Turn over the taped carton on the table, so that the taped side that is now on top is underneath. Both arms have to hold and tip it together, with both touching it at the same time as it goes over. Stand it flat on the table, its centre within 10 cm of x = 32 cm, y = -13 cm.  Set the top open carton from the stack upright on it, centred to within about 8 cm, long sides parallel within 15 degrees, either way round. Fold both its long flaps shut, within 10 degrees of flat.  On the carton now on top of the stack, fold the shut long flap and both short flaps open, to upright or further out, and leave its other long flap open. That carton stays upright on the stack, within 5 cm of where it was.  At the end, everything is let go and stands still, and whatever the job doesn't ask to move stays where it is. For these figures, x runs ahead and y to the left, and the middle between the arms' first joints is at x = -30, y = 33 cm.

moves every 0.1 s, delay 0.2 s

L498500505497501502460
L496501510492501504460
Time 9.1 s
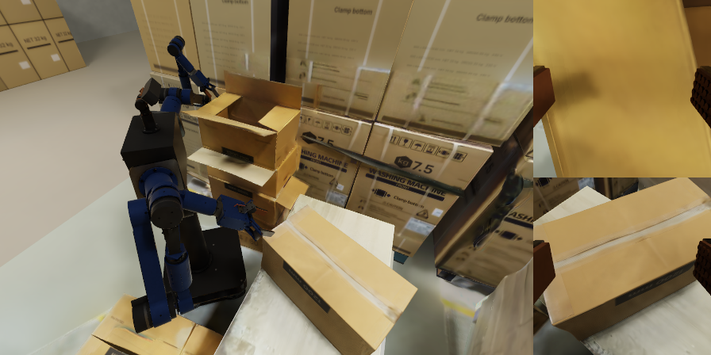C541 R505661368577560521526500403076 L420663612553584514570466437075

L495501512491501505460
L495501511492502505460
L494501511492501505470
L494501512492501505485
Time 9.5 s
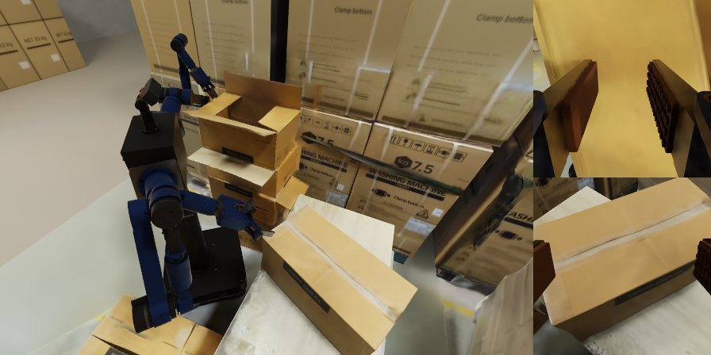C541 R505661368577560521526500403076 L418662616547588503571465439016

L494501512493501505500
L494501512493501505500
L496501508494501503500
L495502507495500503500
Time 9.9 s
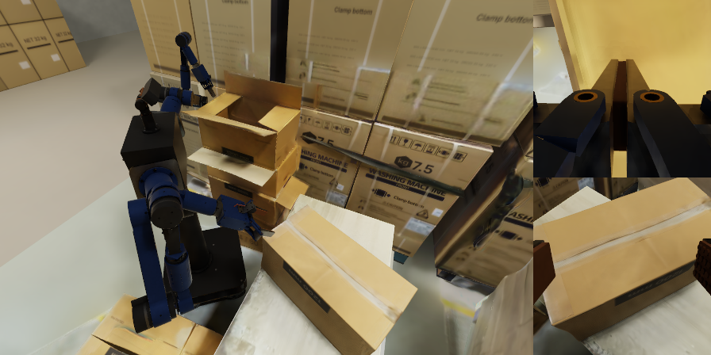C541 R505661368577560521526500403076 L415663621540592493572464441000

L494503510496500504500
L494503511495500504500
L493503512495500504500
L493503512495501505500
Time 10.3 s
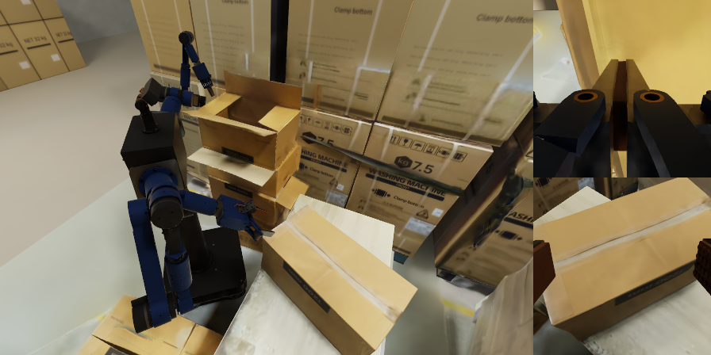C541 R505661368577560521526500403076 L413663625534593487574465443000

L494503510495501504500
L494507507496499503500
L495512504497498502500
L495514504
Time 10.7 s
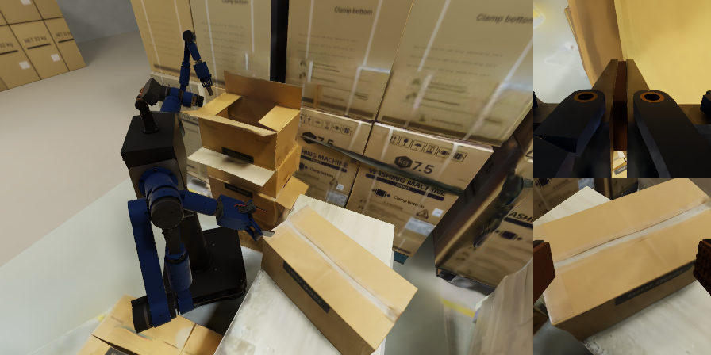C541 R505661368577560521526500403076 L410664630528594482576466444000

L495513504498499501500
L496513503497499501500
L496513503497499501500
L501512500499498499500
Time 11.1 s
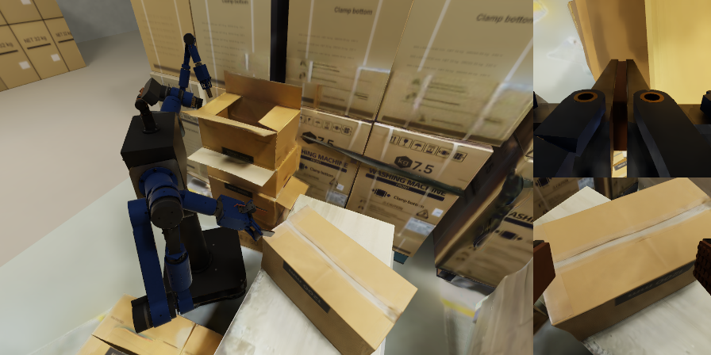C541 R505661368577560521526500403076 L408670631526594480577467446000

L505513497501498497500
L506513496501498496500
L507513496500498496500
L507513496500498495500
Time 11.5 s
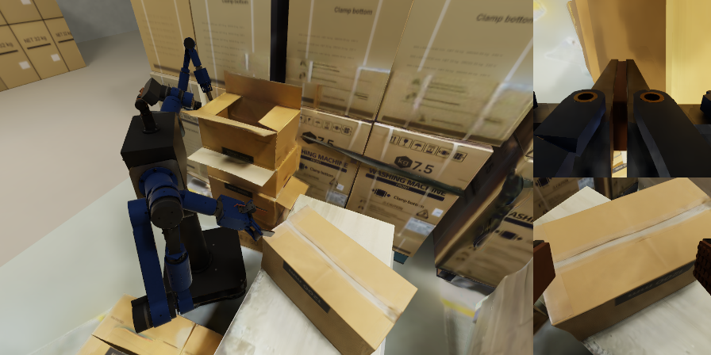C541 R505661368577560521526500403076 L409675631529594481578465448000

L506513496501497496500
L507508497500498496500
L507505496499499496500
L513502493498499494500
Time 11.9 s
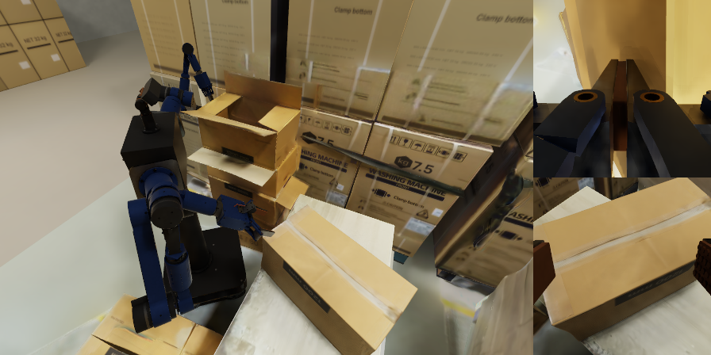C541 R505661368577560521526500403076 L411679630535592484577462449000

L513502493498499493500
L511503493498499494500
L515501492497500493500
L513502493498500494500
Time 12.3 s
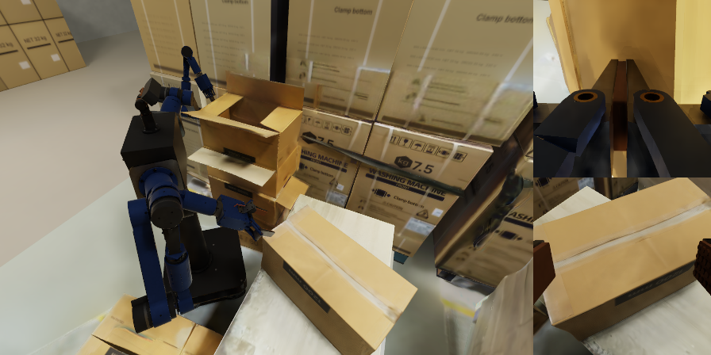C541 R505661368577560521526500403076 L416680627543589483574454451000

L511501493498499495500
L512501493498499494500
L513501493498499494500
L513500493498499494500
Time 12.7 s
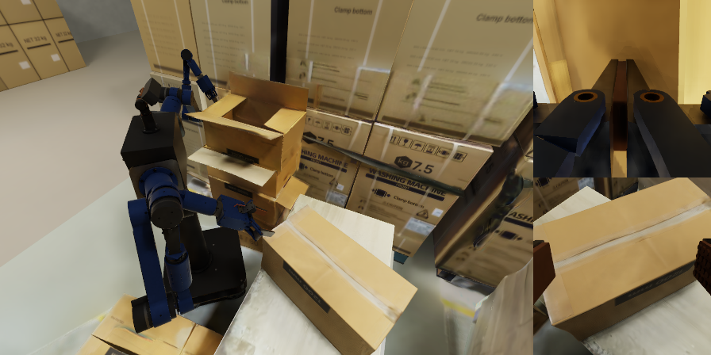C541 R505661368577560521526500403076 L421680624550584481570447452000

L513501493498500494500
L513501492498500494500
L511501493498499495500
L503481507502498498500
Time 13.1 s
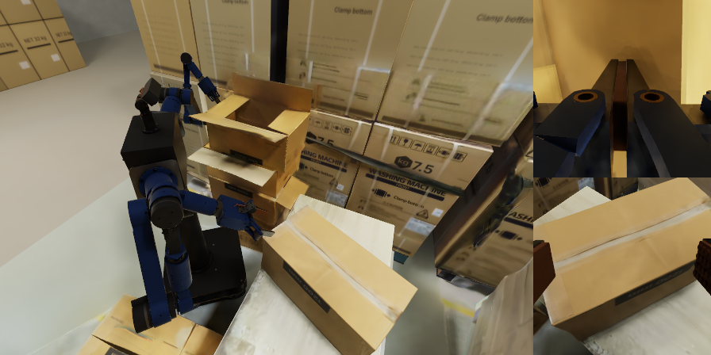C541 R505661368577560521526500403076 L427680621558579480566440454000

L496462521507497501500
L499456526509496498500
L503454527508495496500
L507455527507495495500
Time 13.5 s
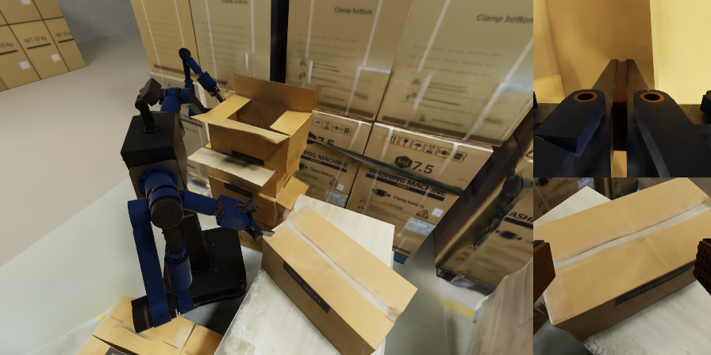C541 R505661368577560521526500403076 L427668628559580489567443452000

L508458529506495496500
L511461530505494494500
L513462532505493492500
L515464532505494492500
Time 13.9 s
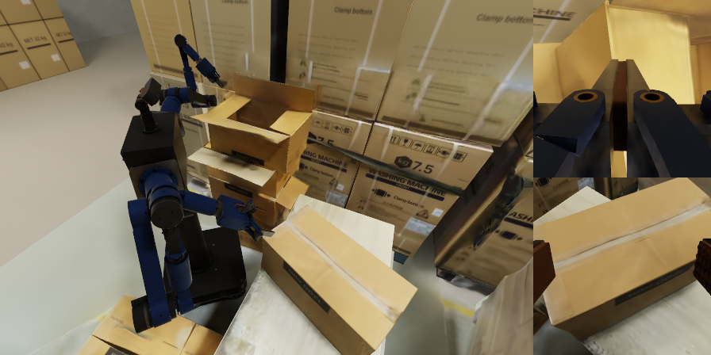C541 R505661368577560521526500403076 L430650640566576502567443452000

L517466533504495493500
L510482520502497496500
L502498504
hold
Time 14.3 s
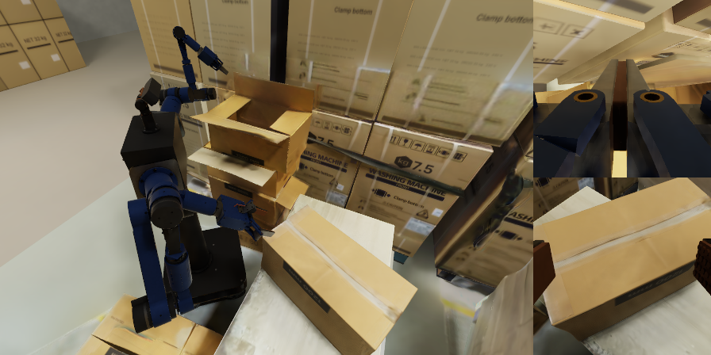C541 R505661368577560521526500403076 L436636652572568512564440453000

hold
hold
R501499499
R503496498498502499500
R506491496496504498500
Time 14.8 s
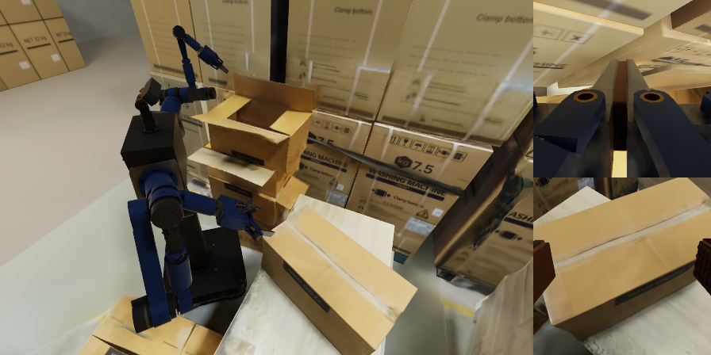C541 R505660367577560521526500403076 L436636652572568512564440453000

R508488496494505497500
R510486498492505496500
R512484502491504495500
R513483507491503495500
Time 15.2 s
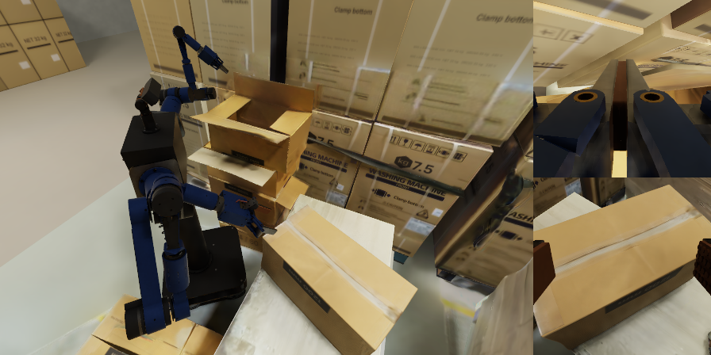C541 R508655366581558511519492402076 L436636652572568512564439453000

R513484514490502495500
R512489522489500495500
R510494529489497495500
R508500535491496497500
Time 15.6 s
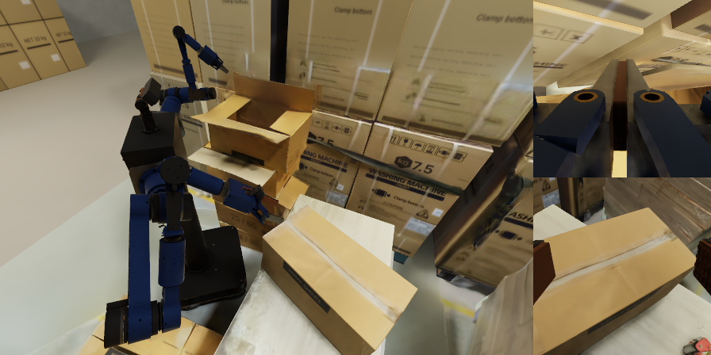C541 R514648372586551501514478403076 L436636652572568512564439453000

R506506539492495498500
R503512540492493499500
R499517538493492500500
R497519534495493501500
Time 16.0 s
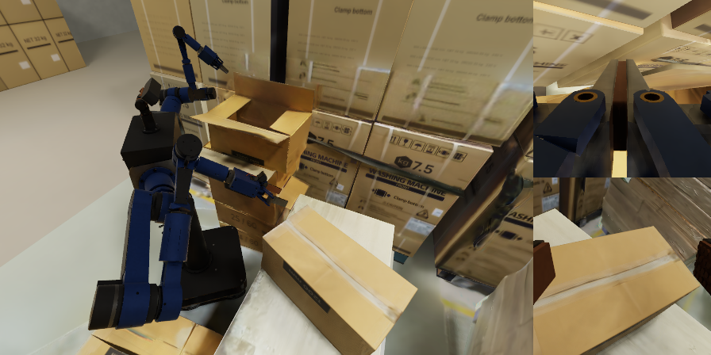C541 R517650388588548502520467408076 L436636652572568512564439453000

R496518528496494502500
R495516521497495502500
R497509512498498501500
R499504505
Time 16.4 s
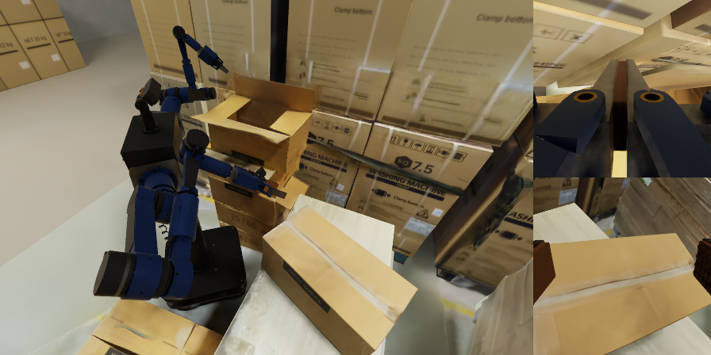C541 R515657401586550507529463412076 L436636652572568512564439453000

hold
hold
hold
hold
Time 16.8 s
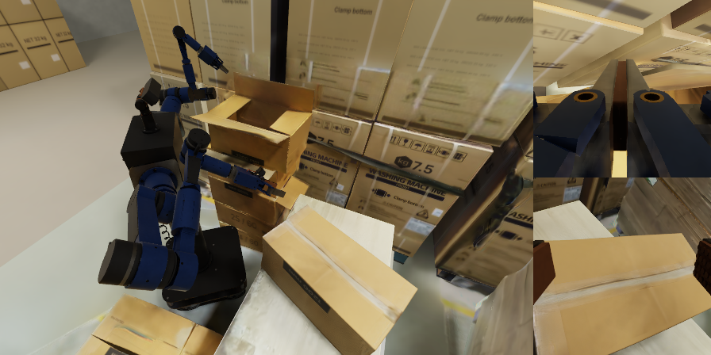C541 R515658402586550507530462412076 L436636652572568512564439453000

R502498502500499499500
R506495510501498496500
R511492522502497492500
R513491536503495490500
R511491550504491489500
R506494563505487489500
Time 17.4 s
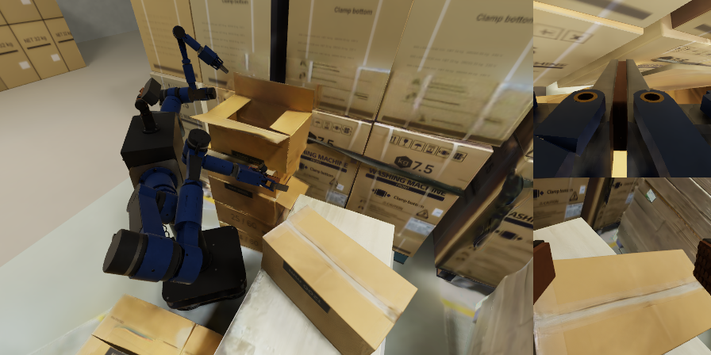C541 R519654411591540513529463412076 L436636652572568512564439453000

R496500575506483491500
R482508584507479493500
R468516588508477496500
R454522587508475500500
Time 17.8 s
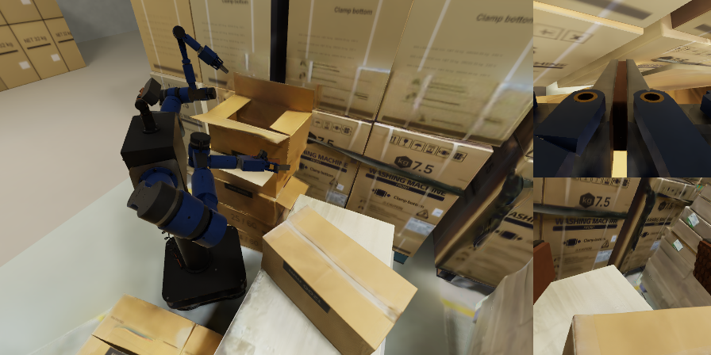C541 R518653443589524539545467417076 L436636652572568512564439453000

R444525579507475503500
R442524566507478504500
R445521552506481505500
R454517536504485505500
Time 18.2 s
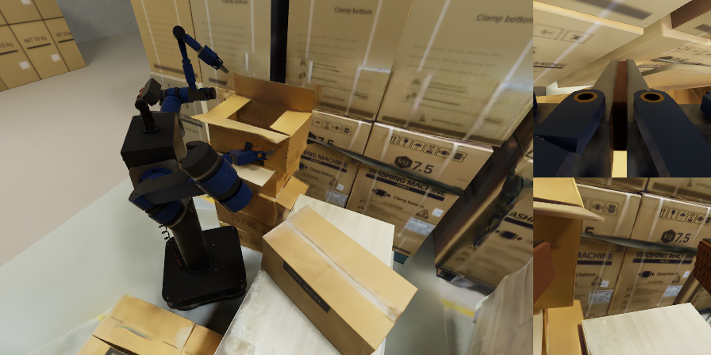C541 R496661477569518570572479434076 L436636652572568512564439453000

R472511520502491503500
R490504507500497501500
R498501501
hold
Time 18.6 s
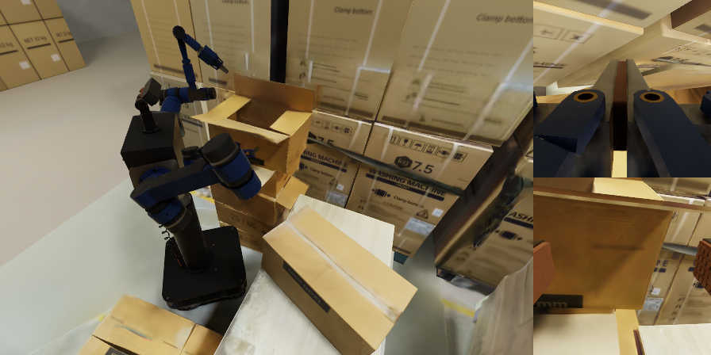C541 R483666487557519580582485445076 L436636652572568512564439453000

hold
hold
R502502505500500501460 L501500502500500502500
R505503510500500501460 L502500504500500503500
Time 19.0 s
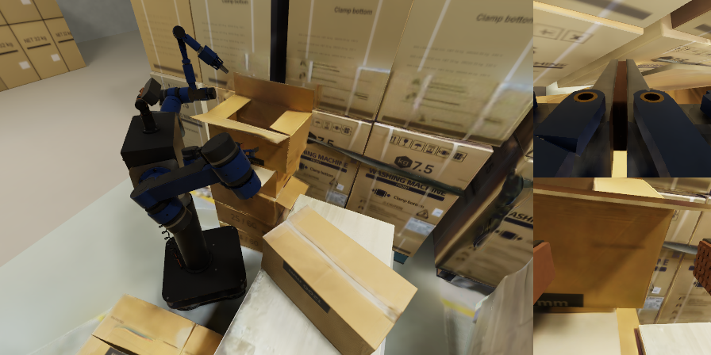C541 R483666487557519580582485445076 L436636652572568512564439453000

R506503512500500501460 L502500504500500504500
R506504512500500501460 L502500504500500504500
R505504512499499501471 L502501504500500504500
R505504512499499501485 L503500504500501504500
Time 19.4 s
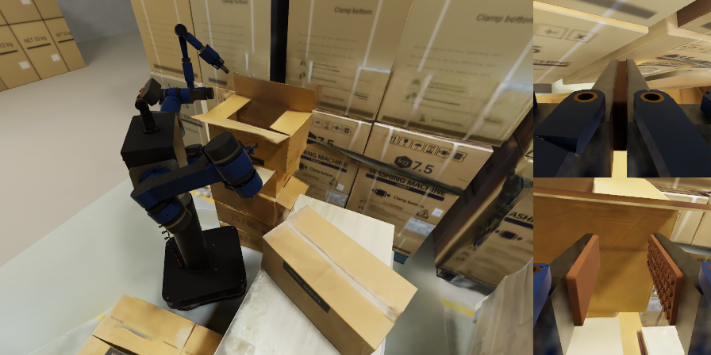C541 R486667492557519580582487445015 L437637654569572511567443453000

R506503512 L503500504501501504500
R504503510 L502501503501500503500
R505501510 L505501502500500504500
R506499511 L508501502500500506500
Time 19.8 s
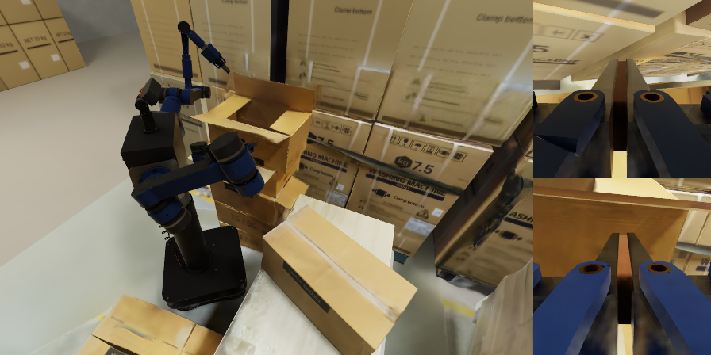C541 R488669497556521580583487446000 L438637655565575511570447452000

R506499512 L509502502500500507500
R506499512500499501500 L509503502500501506500
R506499513 L509503502500501506500
R507498512 L509502502500500506500
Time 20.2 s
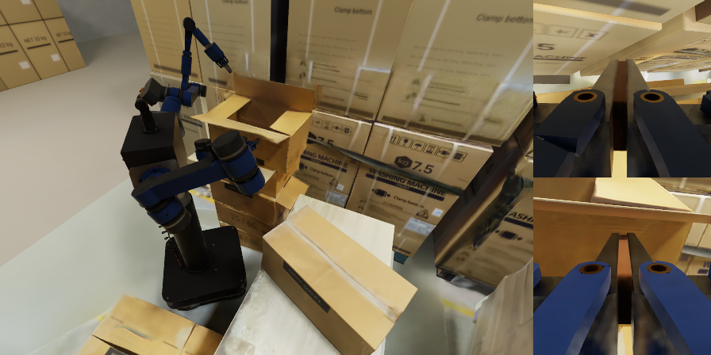C541 R490668502555521581584487447000 L442637656559580510573452452000

R504499508 L506501501500500504500
R503496504501499499500 L507502498500501504500
R503492504 L511503496500501504500
R503490504 L512503496500501505500
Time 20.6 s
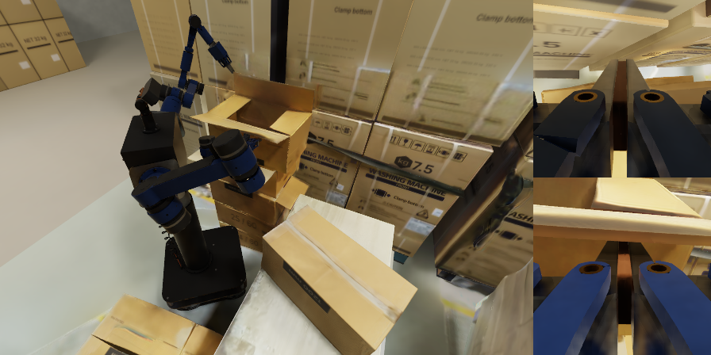C541 R492667506554520582584487448000 L446638656553584510576457451000

R502489505501500499500 L512503496499501505500
R503489505 L513504495499501505500
R503490504501500499500 L512504495500501505500
R502492503 L508503497500501503500
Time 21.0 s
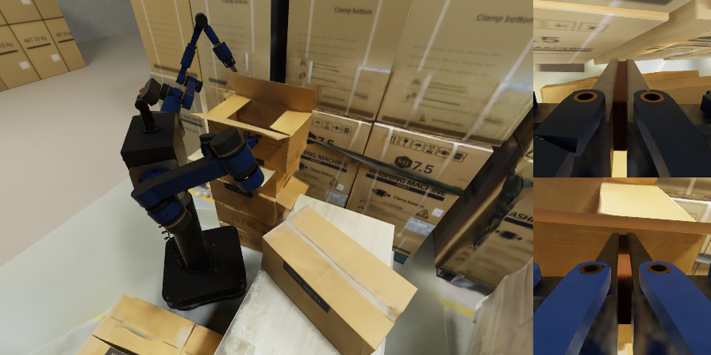C541 R493664508554520582584487448000 L451639654548588508578462450000

R502492503 L507502496499501503500
R502489505501500500500 L508502494499501504500
R503487505 L509503493499501504500
R503487505501500499500 L509503493499501504500
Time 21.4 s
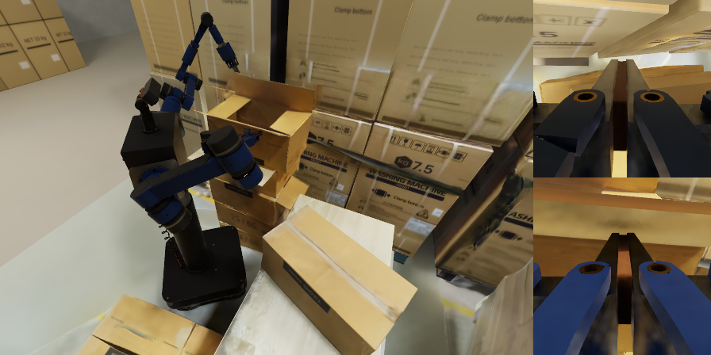C541 R494660509554518582584487448000 L455640652543590506579466449000

R503486506 L509503493499501504500
R502490504 L507503494499501503500
R504491506501500500500 L505503495499501503500
R505491509 L504502494498501504500
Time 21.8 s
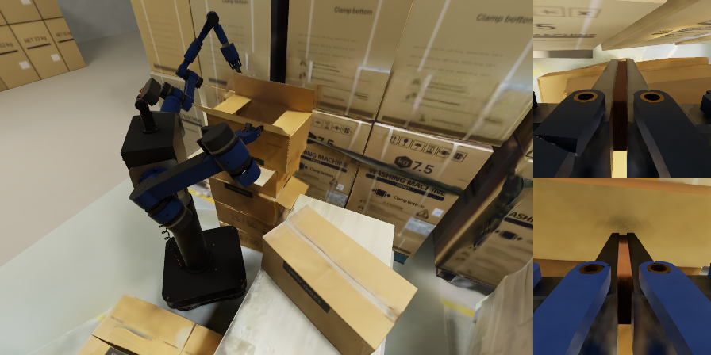C541 R495655511554517582584487447000 L458641649538592504580469448000

R505490509501499500500 L504502494498501504500
R504490509 L504503494498501504500
R506491509 L504503494498502504500
R504493507501500499500 L504502495499501503500
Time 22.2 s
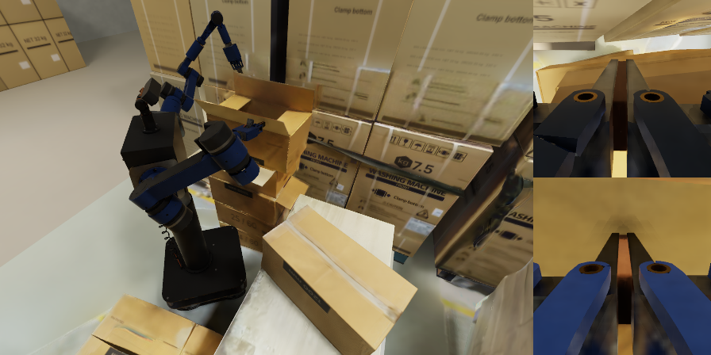C541 R497651515554516583584489448000 L460642647534594501581472448000

R504495508 L501502495498501503500
R505495511 L499503495497501504500
R506494511500500501500 L498503495498501504500
R506495511 L498503494498502504500
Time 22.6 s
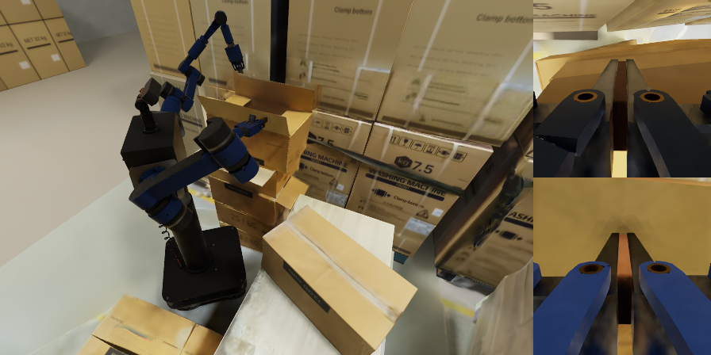C541 R500648519554515583584488447000 L461643645529596497582474448000

R506495511 L499503494497502504500
R506495511 L499503494498501504500
R504496508 L499502496499500503500
R504498509501499501500 L497501493499501503500
